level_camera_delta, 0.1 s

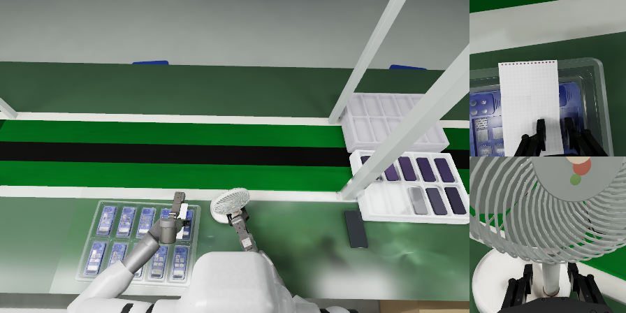R 14 1134 378, -31 21 93, 91 -23 35, 44. L -218 1183 340, 4 91 42, 100 0 -8, 24. Camera 1214, 1 87 49, 100 -1 0

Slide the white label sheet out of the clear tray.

R500500500500500500499 L500504500500500500501
